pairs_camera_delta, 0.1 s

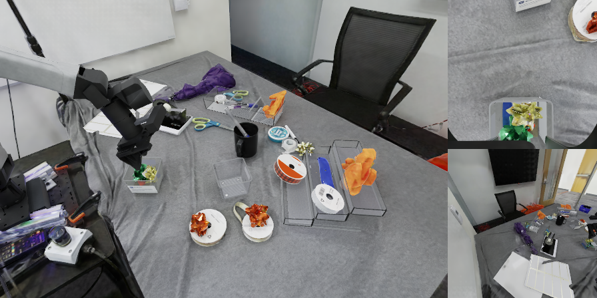R -250 32 747, 39 72 58, -6 65 -76, 61. Camera 623, -6 -74 -67

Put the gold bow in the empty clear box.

position x=+17 y=+29 z=+22 rotation rx=-1.3 ry=-0.2 rz=-0.3 grip=+1
